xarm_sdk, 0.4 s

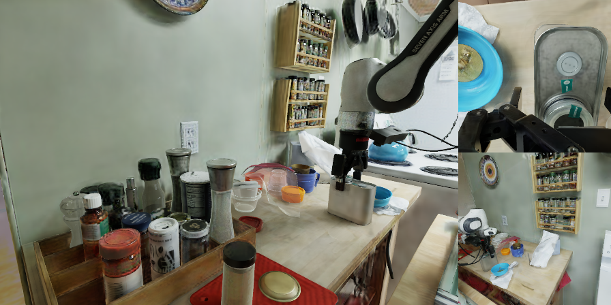R 315 75 86, -1 0 -100, 10 100 0, 87. Camera 56 772 321, 73 -65 -20, -67 -75 1
arm.set_servo_cartesian([314.6, 74.7, 86.1, 179.9, -0.5, 174.5])
arm.set_gripper_position(848)

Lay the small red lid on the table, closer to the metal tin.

arm.set_servo_cartesian([315.8, 82.9, 143.5, 179.9, -0.4, 176.6])
arm.set_gripper_position(850)
